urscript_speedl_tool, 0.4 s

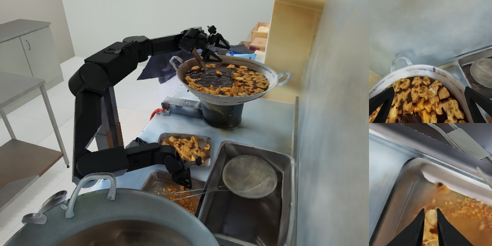R 20 858 793, 48 87 -13, 1 -16 -99, 17. L 181 443 1214, 88 35 -32, -43 31 -85, 99. Camera 924, 0 56 83, 100 0 0

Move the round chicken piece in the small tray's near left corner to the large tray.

speedl(in_tool([-0.014, 0.003, 0.024, -0.02, -0.02, 0.00]), a=5) # right
rq_move(183) # right
speedl(in_tool([0.000, 0.000, 0.000, 0.00, 0.00, 0.00]), a=5) # left
rq_move(3) # left
